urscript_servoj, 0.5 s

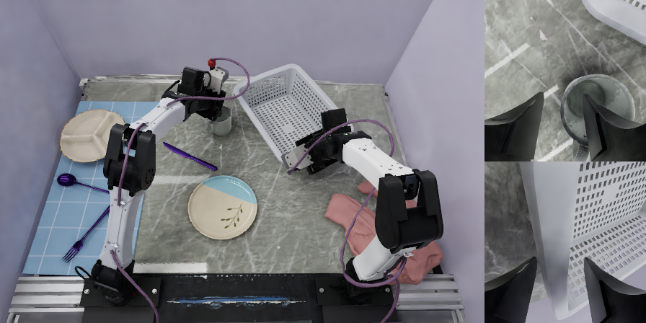R joints 10 95 61 -27 -10 -107, 402 -241 94, 45 25 -86, 75 42 51, 55. L joints -19 136 111 -17 12 11, 573 83 73, 62 -43 -65, -57 -82 -1, 45. Camera -171 7 961, 52 -2 -86, -1 -100 2
servoj([0.1705, 1.6516, 1.0610, -0.4729, -0.1714, -1.8630]) # right
rq_move(92) # right
servoj([-0.3268, 2.3722, 1.9383, -0.2943, 0.2086, 0.1919]) # left
rq_move(122) # left

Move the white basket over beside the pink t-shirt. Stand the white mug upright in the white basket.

servoj([0.1792, 1.7153, 1.0648, -0.4160, -0.1582, -1.8391]) # right
rq_move(219) # right
servoj([-0.3349, 2.3925, 1.9344, -0.2643, 0.1979, 0.1811]) # left
rq_move(255) # left
